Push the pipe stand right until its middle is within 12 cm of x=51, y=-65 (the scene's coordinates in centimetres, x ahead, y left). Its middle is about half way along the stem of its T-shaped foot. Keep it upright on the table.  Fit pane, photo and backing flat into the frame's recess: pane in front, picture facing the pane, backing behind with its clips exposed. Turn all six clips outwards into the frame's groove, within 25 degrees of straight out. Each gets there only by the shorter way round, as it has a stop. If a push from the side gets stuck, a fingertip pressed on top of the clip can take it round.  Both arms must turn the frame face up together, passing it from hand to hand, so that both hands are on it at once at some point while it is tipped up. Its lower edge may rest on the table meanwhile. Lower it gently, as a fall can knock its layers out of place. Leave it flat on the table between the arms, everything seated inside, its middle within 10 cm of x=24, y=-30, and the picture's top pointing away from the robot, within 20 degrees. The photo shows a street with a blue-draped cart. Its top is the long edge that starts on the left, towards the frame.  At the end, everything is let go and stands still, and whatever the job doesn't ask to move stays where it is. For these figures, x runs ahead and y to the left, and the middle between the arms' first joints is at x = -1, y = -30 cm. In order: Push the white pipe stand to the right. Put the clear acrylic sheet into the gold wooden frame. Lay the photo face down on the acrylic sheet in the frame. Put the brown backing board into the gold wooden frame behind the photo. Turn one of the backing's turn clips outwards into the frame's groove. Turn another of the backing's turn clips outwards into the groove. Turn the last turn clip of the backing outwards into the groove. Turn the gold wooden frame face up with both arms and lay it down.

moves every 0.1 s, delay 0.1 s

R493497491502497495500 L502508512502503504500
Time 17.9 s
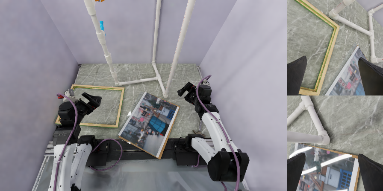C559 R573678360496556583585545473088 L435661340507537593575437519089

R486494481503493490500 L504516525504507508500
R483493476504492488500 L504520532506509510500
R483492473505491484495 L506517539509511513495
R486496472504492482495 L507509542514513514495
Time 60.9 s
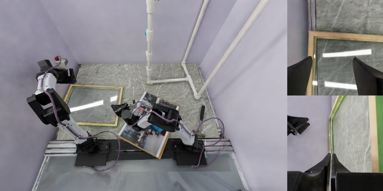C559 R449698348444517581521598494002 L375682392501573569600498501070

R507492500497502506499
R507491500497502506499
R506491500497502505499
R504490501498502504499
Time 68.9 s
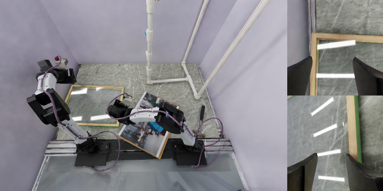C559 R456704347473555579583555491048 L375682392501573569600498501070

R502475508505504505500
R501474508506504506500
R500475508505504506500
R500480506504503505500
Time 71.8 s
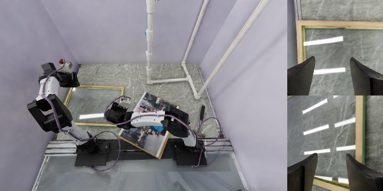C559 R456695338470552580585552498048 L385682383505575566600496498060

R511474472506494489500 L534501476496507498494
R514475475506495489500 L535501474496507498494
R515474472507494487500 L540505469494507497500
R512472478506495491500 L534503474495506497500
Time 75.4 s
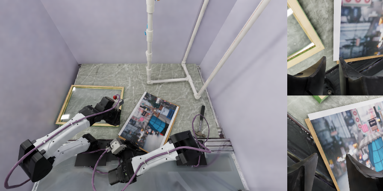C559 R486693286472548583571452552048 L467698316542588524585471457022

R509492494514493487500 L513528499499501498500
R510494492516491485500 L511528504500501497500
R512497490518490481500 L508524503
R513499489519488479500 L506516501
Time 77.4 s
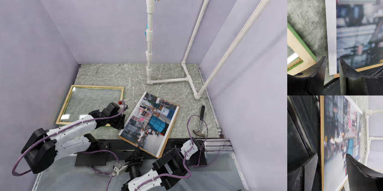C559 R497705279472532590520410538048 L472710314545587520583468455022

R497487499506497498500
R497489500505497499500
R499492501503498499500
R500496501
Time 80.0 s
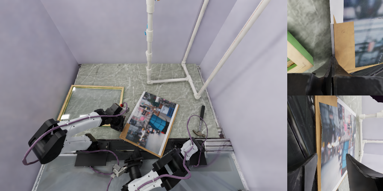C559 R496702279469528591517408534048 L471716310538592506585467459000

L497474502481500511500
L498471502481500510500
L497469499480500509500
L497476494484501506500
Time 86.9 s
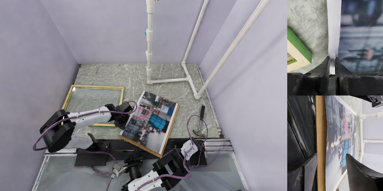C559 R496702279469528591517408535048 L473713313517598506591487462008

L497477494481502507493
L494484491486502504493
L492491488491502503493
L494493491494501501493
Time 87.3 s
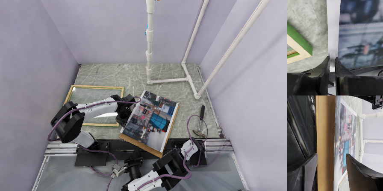C559 R496702279469528591517408535048 L474708314511599493592487463008

L498494496496501500493
L500494498497501499493
L501495499
L501496500
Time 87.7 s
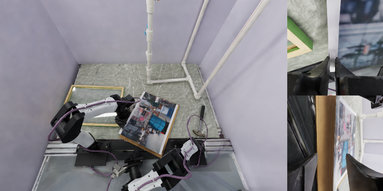C559 R496702279469528591517408535048 L472707312509599488592487463008

hold
hold
hold
hold
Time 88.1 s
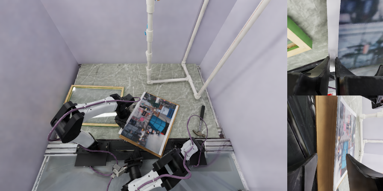C559 R496702279469528591517408535048 L473706312510599486592486463008

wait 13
R505504511500499500500
R510507520501497500500
R512509525500496501500
R504507522499495504500
R493503513499496506500
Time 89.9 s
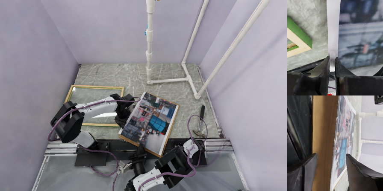C559 R503704284469529591512407534048 L473706312510599486592486463008

R490501510500497506500
R491500509501497505500
R495499512501498504500
R496497513501498504500
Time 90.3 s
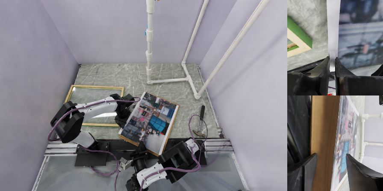C559 R503706287467530589512408536048 L473706312510599486592486463008

R494497510501499505500
R495497509501499505500
R493499505502499505484
R493501502502499504484
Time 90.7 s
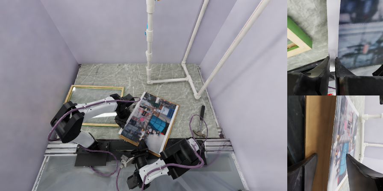C559 R504706290466531589512408536046 L473706312510599486592486463008

R492500501502499504460
R493499501502499503467
R493499501502499503477
R494499501502500503493
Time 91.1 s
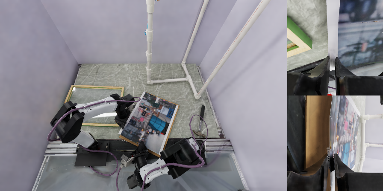C559 R504707290466531589513408537009 L473706312510599486592486463008

R494499501502500503493
R494499501502500503493
R494499501502500503493
R494499501502500503493
R495500500
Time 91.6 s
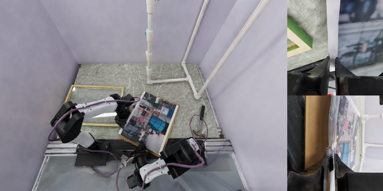C559 R504706291466530589514408536009 L472706312509599487592486463008

R496500500
R496500499
R497500499
R497499499
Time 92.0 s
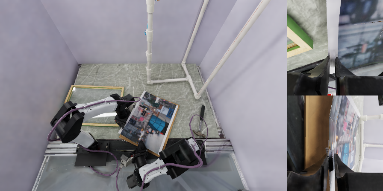C559 R503707291465529589514407535009 L472706312509599487592487463008

R498499499
hold
hold
L502500500
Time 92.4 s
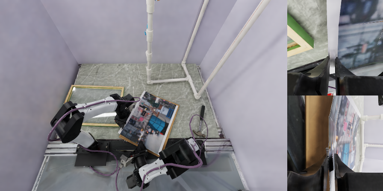C559 R503707291465529589515408535009 L472706312508599487592487463008

L502500500
L502500500
L502500500
L502500500
L502500500
L502500500
L502500500
L502500500
L502500500
L502500500
hold
L502500500
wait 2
L502500500500500499515
L502500500500500499515
L502500500500500500513
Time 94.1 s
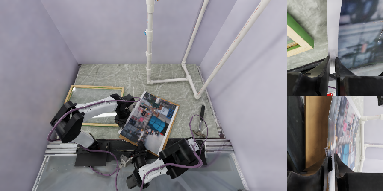C559 R502706291465528589516408535009 L472706312509599486592486463015

R502502500 L498500501
R502502500 L497501501
R502502500 L497501501
R502502500 L496501501
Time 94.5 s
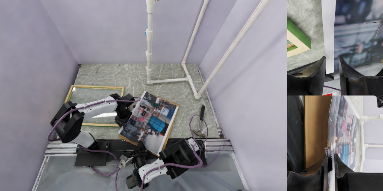C559 R502706291465527589516408535009 L473706312511598486592485463022

R502502501 L496486501
R502501500 L496471501
R502501500 L496463500
R502501501 L487462507504495497500
R502501501 L474467511507491495500
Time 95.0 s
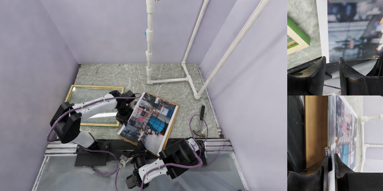C559 R502706291464527589517408535009 L476699315514598490591483463022

R502501501 L472478507505492496500
R504488506497500499493 L472486508504493497500
R505475511495500500493 L475495504502495499500
R507463515492500502492 L473498505502495499500
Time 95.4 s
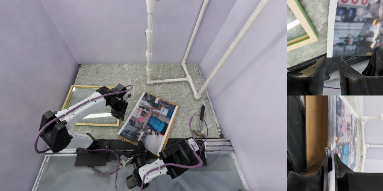C559 R502706291464528589517408535009 L472690321523597501593478471022

R506454517490500503492 L471497508503493498500
R506455517488500503492 L470496508505493498495
R508460517487499501493 L469496509506493497495
R509463518486499499493 L468498510507492497500
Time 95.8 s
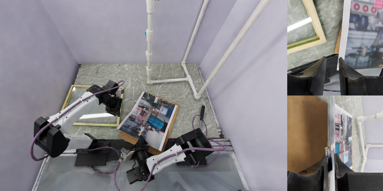C559 R503691296463531588525413542009 L465686326527596510595475479020

R508474513488499498492 L474500507505495498500
R508474512487498498492 L474500507506494499500
R508473511487498498493 L474501507507494499500
R510466514485498499493 L469500508508492499500
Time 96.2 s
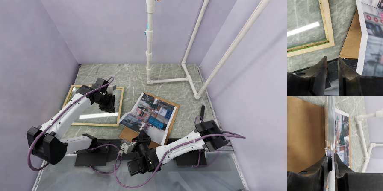C559 R505681301463538585529418550009 L458683331529593521595473487018

R507468511486498501492 L474501506507494499500
R507465509485498503492 L473501506507494500500
R507465508484497502493 L472502505507494500500
R509462509482497502493 L466502506508491501500
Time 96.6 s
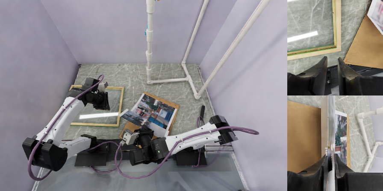C559 R507671306463545581534426558009 L450680335528590532596472495018

R507469507485497502492 L473503503507494501500
R510468505483497504493 L472502503508494502495
R512470503482497504493 L468502502508493502495
R511469503481497504493 L465502503508491502500
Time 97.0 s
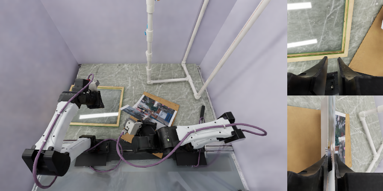C559 R509660309461553575540436566009 L441678338524587544596472503015

R514464502480499507493 L460500501510489504500
R516464500478499508493 L459500499511489505500
R516471497480499506493 L464502498509491505500
R516473496479501508493 L462501496509490506500
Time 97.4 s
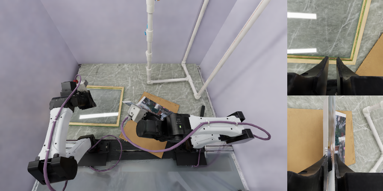C559 R513648313460561568547450573009 L428675339514581556595473515013

R517474494479502509493 L461501496509490507500
R514478493480502509493 L464503495507490506500
R513476494480503511493 L462503492507489508500
R511477493479503512493 L462502490507489509500
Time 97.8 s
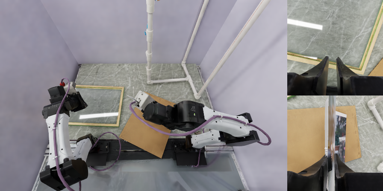C559 R517640314459567562555465576009 L416672338501576565593476527013

R508480493481503512493 L466504490506490508500
R504480494481504513493 L463503486506489509495
R499484494480504513492 L463503485505489510495
R496486494482503512492 L466505485504490509500
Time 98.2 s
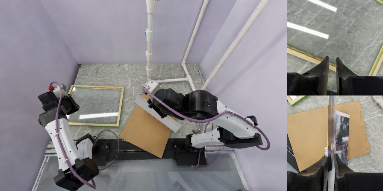C559 R521633316456571556564481574009 L405671334485570570590480540009

R493485496482504514492 L466504482503489510500
R491485496482504515492 L466504480503489511500
R491485496484504514492 L468505481502490510500
R490483498484505516492 L468506477501489510500
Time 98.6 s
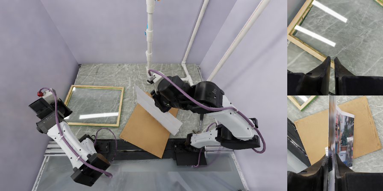C559 R521629318454573551573498569009 L394669328467565569584486553007

R489483498485506516492 L468506475500488511500
R490484499486506516492 L470507476499489510500
R489484501487506517492 L470511473497488508494
R489484502487507517492 L470514472496488506494
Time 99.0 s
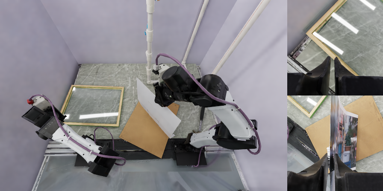C559 R520626320451573548579513560009 L384668320451559564575492566005

R488484503488506517492 L471516472496488505500
R486481506488508520492 L480514481497493503500
R486481509488510522492 L489511492497499502500
R484480514489512526492 L495509500498502501500
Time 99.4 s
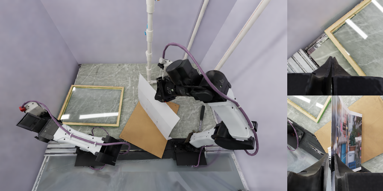C559 R520624322450572547584527547009 L377669312440558555566496575000

R482479518490513528492 L496510501498502501500
R475482524491512530492 L497509501
R472482526493511529492 L497510500
R472481521496507525492 L498509500
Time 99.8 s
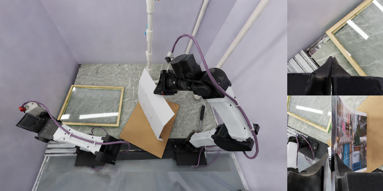C559 R518623330448569551585545526009 L376670312440558555566497575000

R471480517499504523492 L498506500
R472480515500502520492 L499502500
R473484514500501517492
R476484513501501515492
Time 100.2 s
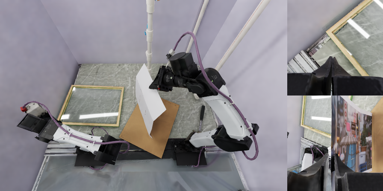C559 R513622335444563554580558516009 L376672312440558555567499574000

R478486512501500513492
R480489510500499511492
R481490509500498510492
R482491509501498510492
